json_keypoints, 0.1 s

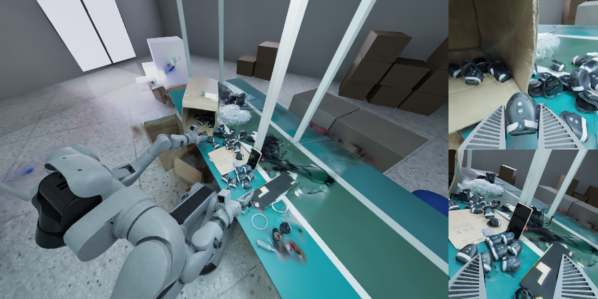R 356 -255 186, 92 1 -40, 14 -94 31, 119. L 679 214 101, 86 6 -51, 0 -99 -10, 53. Camera -2 -358 871, 59 33 -73, 50 -87 1
{"right": {"points": [245.7, -256.0, 233.0, 346.4, -190.0, 164.3, 365.4, -320.7, 206.7]}, "left": {"points": [576.1, 206.9, 162.5, 679.3, 177.4, 97.5, 679.0, 249.9, 105.0]}}

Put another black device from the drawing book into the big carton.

{"left": {"points": [581.1, 216.8, 162.5, 684.5, 190.0, 97.9, 683.7, 259.0, 105.0]}}
